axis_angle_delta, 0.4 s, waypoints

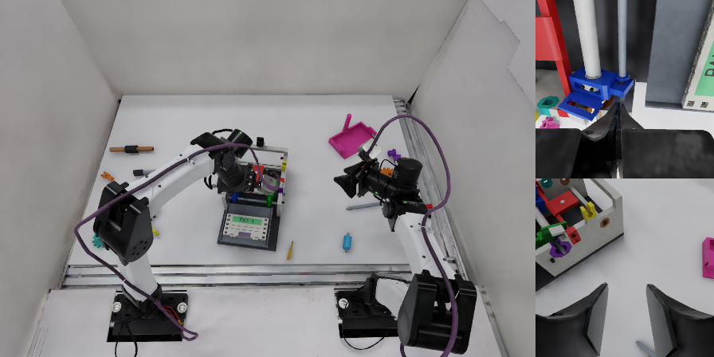R 316 -230 179, 69 67 -28, 69 -72 0, 38. L 299 80 122, 8 -26 -96, -98 14 -12, 0. Camera -170 -14 946, 53 -1 -85, -1 -100 0

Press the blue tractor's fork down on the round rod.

right position: 0.0 0.0 0.0; rotation: -0.48 -0.41 -0.77 0.1
left position: -0.1 -0.3 0.2; rotation: -0.49 -0.83 0.27 2.3
